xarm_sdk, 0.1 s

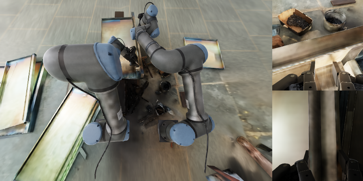R 897 22 282, 29 39 -87, 12 -92 -37, 51. L 588 -7 228, -15 -68 -72, -98 20 2, 31. Camera 65 13 948, 33 0 -94, 1 -100 1
right.set_servo_cartesian([897.0, 22.0, 281.5, -156.8, -18.5, -0.3])
right.set_gripper_position(491)
left.set_servo_cartesian([587.8, -7.3, 227.9, 178.5, -44.2, -100.6])
left.set_gripper_position(296)

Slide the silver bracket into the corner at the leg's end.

right.set_servo_cartesian([896.9, 21.9, 281.4, -156.8, -18.5, -0.3])
right.set_gripper_position(99)
left.set_servo_cartesian([576.5, -8.6, 230.9, 178.9, -44.2, -100.9])
left.set_gripper_position(297)
